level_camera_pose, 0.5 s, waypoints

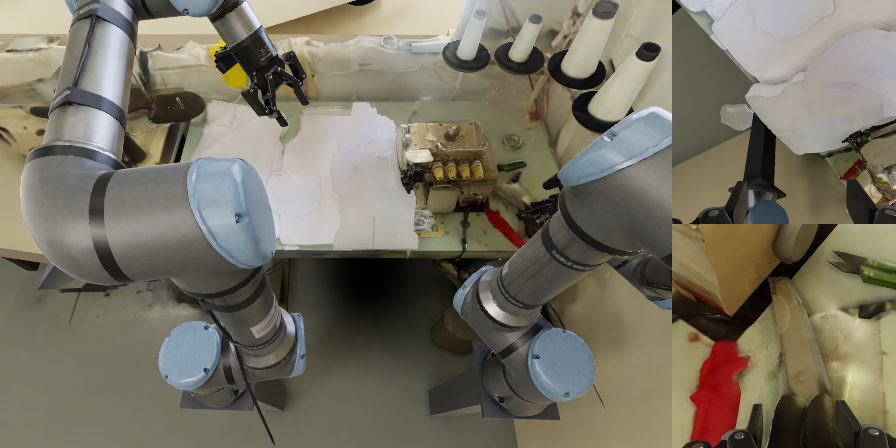R 501 906 533, -30 86 42, 82 0 57, 54. L -97 592 589, 47 82 -32, 57 0 82, 70. Camera 939, -2 88 48, 100 2 0
R625727383470586542582500557054 L476648397547582468557500582070

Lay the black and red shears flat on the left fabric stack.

R625727383470586542582500557014 L477647397548582468556500583070
